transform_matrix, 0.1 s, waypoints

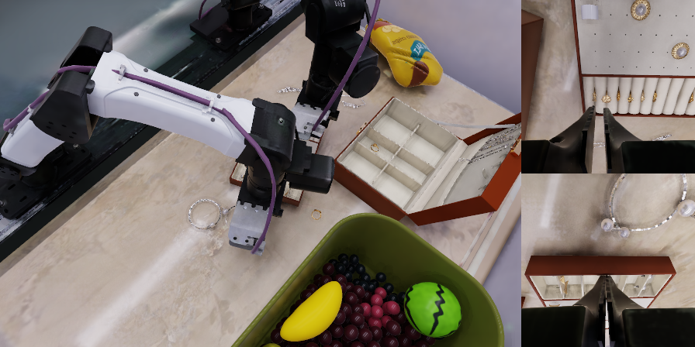R 366 -27 36, -5 -2 -100, -89 -45 5, 0. L 356 150 65, 14 -24 -96, -93 -35 -5, 9. Camera 529 -248 645, -28 35 -89, 76 65 2
right matrix: 0.454 -0.889 -0.050 0.366 -0.891 -0.454 -0.015 -0.027 -0.009 0.051 -0.999 0.036; gripper: 0.000
left matrix: 0.329 -0.934 0.140 0.356 -0.903 -0.355 -0.242 0.150 0.276 -0.046 -0.960 0.065; gripper: 0.009

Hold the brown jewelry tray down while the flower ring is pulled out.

right matrix: 0.446 -0.893 -0.050 0.366 -0.895 -0.446 -0.028 -0.031 0.003 0.057 -0.998 0.023
left matrix: 0.338 -0.930 0.140 0.355 -0.900 -0.364 -0.242 0.151 0.276 -0.045 -0.960 0.063
